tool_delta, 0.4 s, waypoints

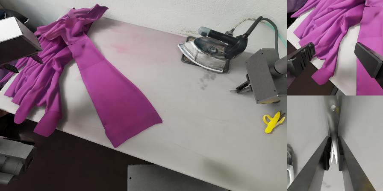R 410 533 258, 0 100 9, 4 9 -100, 10. L -351 376 262, -16 94 31, 89 0 46, 68. Camera 551, 2 92 39, 100 -2 0

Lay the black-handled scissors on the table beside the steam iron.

R483512500500499500516 L500500500
